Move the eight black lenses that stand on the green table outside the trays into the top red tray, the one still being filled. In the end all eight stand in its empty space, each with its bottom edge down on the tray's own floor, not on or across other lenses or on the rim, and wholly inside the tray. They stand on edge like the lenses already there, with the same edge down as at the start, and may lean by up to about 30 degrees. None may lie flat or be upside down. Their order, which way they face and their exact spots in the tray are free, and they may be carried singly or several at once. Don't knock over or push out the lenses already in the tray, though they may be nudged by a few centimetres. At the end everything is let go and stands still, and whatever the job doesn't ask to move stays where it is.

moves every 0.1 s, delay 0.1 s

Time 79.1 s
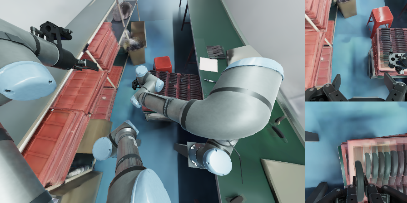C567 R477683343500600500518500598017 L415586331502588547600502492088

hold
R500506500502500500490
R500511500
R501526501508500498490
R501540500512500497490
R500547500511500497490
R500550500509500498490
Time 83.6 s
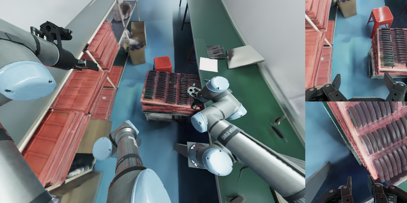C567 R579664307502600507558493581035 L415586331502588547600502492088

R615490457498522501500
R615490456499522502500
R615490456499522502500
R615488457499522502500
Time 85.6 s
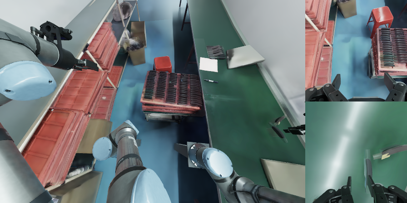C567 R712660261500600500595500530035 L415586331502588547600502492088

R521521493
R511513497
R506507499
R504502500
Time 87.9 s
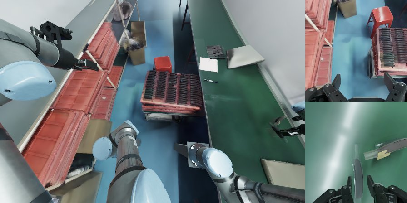C567 R719677261500600500596500529035 L415586331502588547600502492088

hold
R499501500500500500476
R499500500500500500483
R499500500500500500483
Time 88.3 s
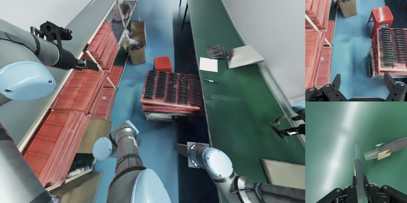C567 R719677261500600501596500528017 L415586331502588547600502492088

R499493500500500500483
R499485500
R500465500
R502445500
R492425505
R480413509
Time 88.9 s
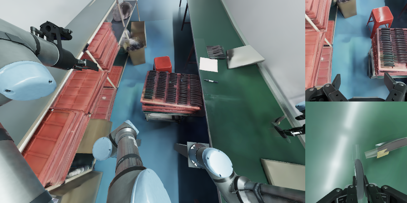C567 R718669261499600500596501528017 L415586331502588547600502492088

R454424519500498499490
R432440528500496499490
R413463535500494499490
R401483538500492499490
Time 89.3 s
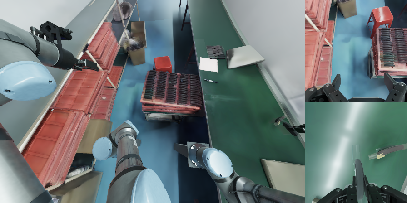C567 R706652266499600500595501530017 L415586331502588547600502492088

R395497540500490499490
R393505541500488499490
R392509542501485499490
R392512542501483499490
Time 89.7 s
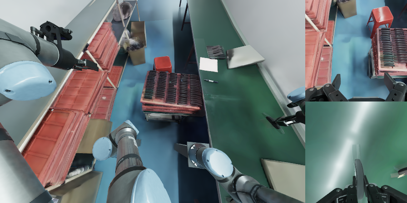C567 R680652276499600500592501538017 L415586331502588547600502492088

R392513542501481499490
R391514542501480499490
R391514542500479499490
R391514542500478499490
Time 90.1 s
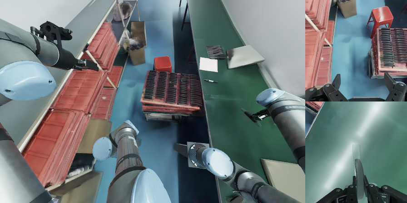C567 R653656286500600500585500552017 L415586331502588547600502492088

R391513542500477499490
R392513542501476500490
R391513543501475500490
R391514543501475500490
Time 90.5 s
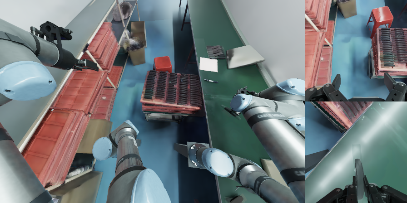C567 R627659296500600500574500568017 L415586331502588547600502492088

R391514543501475500490
R390514543501475500490
R390513543501475500490
R389514543501476500490
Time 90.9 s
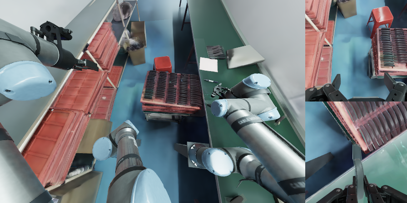C567 R601663307500600500558500582017 L415586331502588547600502492088

R389514543501476500490
R389514543501477500490
R388513544501479500490
R388513544501480500490
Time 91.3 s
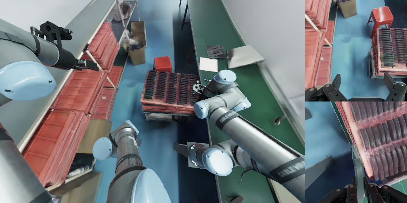C567 R574667316500600500541500591017 L415586331502588547600502492088

R388513544501482500490
R388513545501483500490
R388515545501486500490
R388516545501488500490
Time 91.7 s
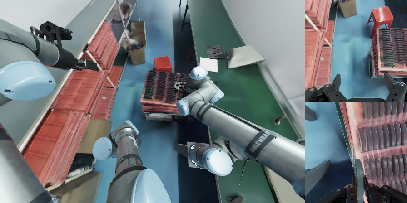C567 R548670327500600500527500596017 L415586331502588547600502492088

R393519543501491500490
R398521541501493500490
R412524535501495500490
R425526530501497500490
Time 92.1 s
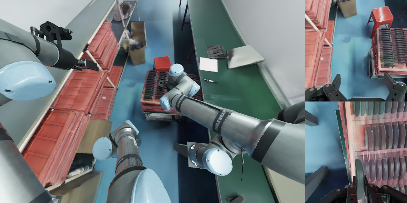C567 R522675336500600500520500598016 L415586331502588547600502492088

R446525522
R462523516
R477517511
R487510507
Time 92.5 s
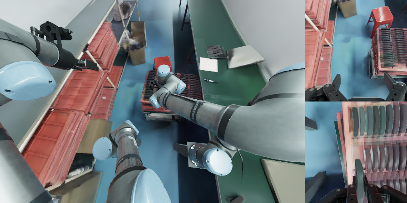C567 R510682341501600500518500598016 L415586331502588547600502492088

R493505505
R496501504
R497499503
R498498503
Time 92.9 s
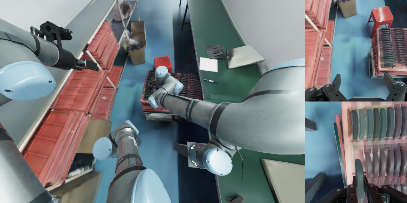C567 R509683341501600500518500598016 L415586331502588547600502492088

R498498502
R499498502
hold
hold
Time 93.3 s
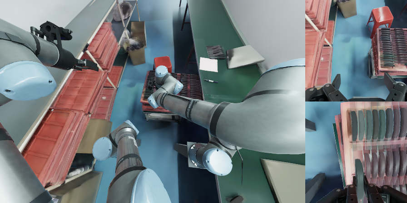C567 R508683342500600501518499598016 L415586331502588547600502492088

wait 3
R500506499501500500490
R500512500503500499490
R501527500511500498490
R501541500518500496490
R501548500517500497490
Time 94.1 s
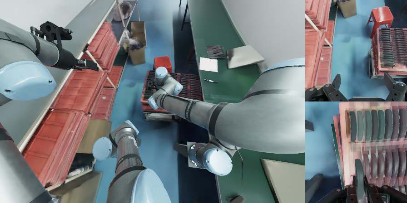C567 R508686342501600506518494598016 L415586331502588547600502492088

R501551499513500498490
R502543499508500499490
R502536498504500499490
R502529501
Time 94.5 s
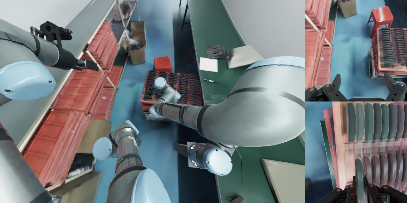C567 R508697343502599517518483597016 L415586331502588547600502492088

R502525504
R502518504
R502513504
R502507503500500500514
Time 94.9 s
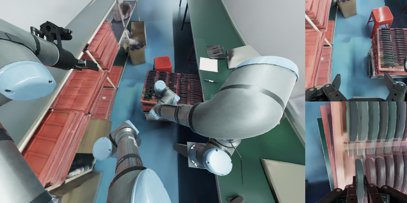C567 R508703343503598518517482597016 L415586331502588547600502492088

R501504502500500500506
R501503501500500500506
R501502500500500500506
hold
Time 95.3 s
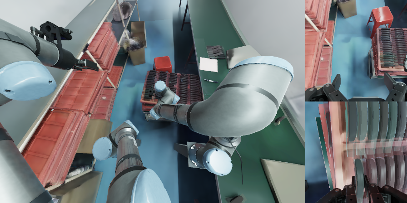C567 R509703344503598518517482597025 L415586331502588547600502492088

hold
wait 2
R500495498
R500489497
R500481496
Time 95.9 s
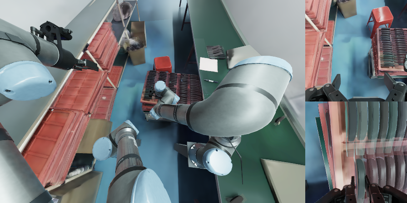C567 R509703344503598518517482597022 L415586331502588547600502492088

R499474496
R501460492
R504448489
R521434482500500500513
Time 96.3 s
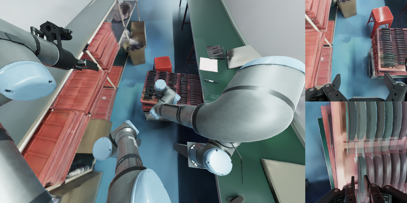C567 R509696343503598518517482597022 L415586331502588547600502492088

R538424476500499500513
R562429471499498500513
R581436468499497500513
R595451467499495500500
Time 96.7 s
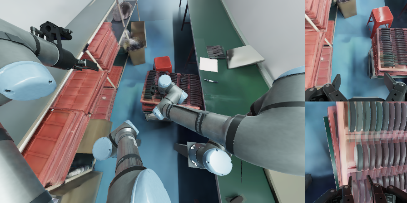C567 R519679337503598517516483597035 L415586331502588547600502492088

R604463467498494500500
R610474467498492500500
R613481467498491500500
R615485467498490500500
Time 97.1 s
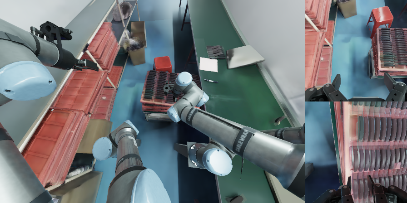C567 R545671330502599516511484598035 L415586331502588547600502492088

R615487467497489499500
R615488467497488499500
R615488467497487499500
R615489467497486499500
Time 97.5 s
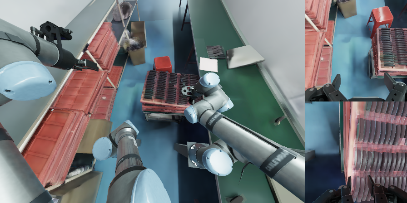C567 R573668323501599514502486599035 L415586331502588547600502492088

R616489467497486500500
R616489467497485500500
R616488467496485500500
R616487468497485500500
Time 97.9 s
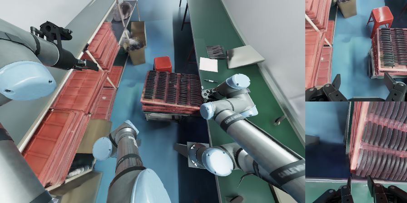C567 R602665315500599511490489599035 L415586331502588547600502492088

R616487468496484499500
R616488468496484499500
R616488468496484499500
R617488468497485499500
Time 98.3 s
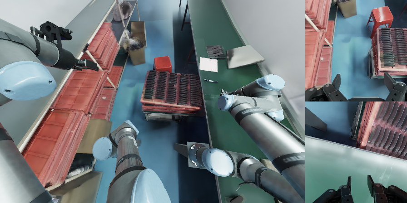C567 R630662308500600507476493597035 L415586331502588547600502492088

R617488468497485500500
R617488467497486500500
R617488467497487500500
R617488467497487499500
